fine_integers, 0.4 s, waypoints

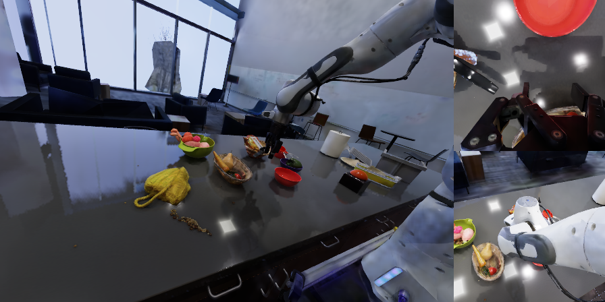R 540 29 133, -2 2 -100, -94 35 2, 58. Camera -10 592 425, 79 -47 -40, -41 -88 22
54036,2856,13308,17874,-25796,-417,5828

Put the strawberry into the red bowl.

51962,18453,12841,18742,-25161,-55,5906
